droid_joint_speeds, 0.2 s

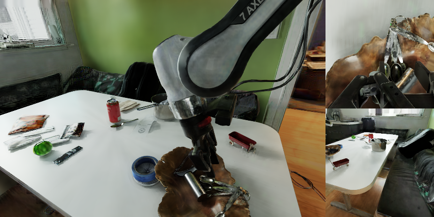R joints 29 25 2 -116 2 119 7, 408 267 104, -38 -16 -91, -38 92 0, 50. Camera 242 568 439, 71 -56 -43, -63 -77 -3

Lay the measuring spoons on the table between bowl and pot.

[0.00, 0.13, 0.00, -0.09, 0.00, 0.21, -0.01, 0.44]
